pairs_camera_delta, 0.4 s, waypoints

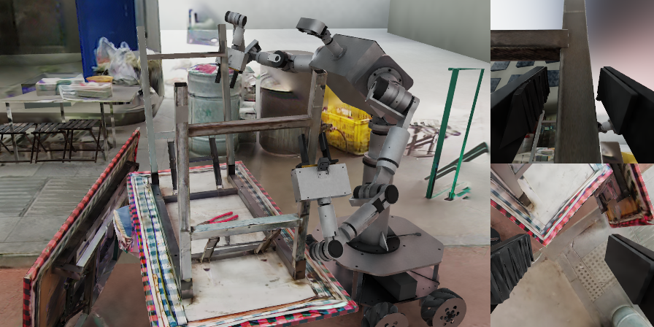R -97 -381 2318, -29 93 24, -83 -37 41, 72. L 180 -65 1313, -16 -97 21, 96 -10 27, 49. Camera 1430, 0 -94 -34

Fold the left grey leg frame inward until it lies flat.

R: rotation rx=+0.0 ry=-0.1 rz=+0.0 | L: position x=+2 y=-2 z=+2 rotation rx=+0.0 ry=+0.9 rz=+0.0 grip=-49
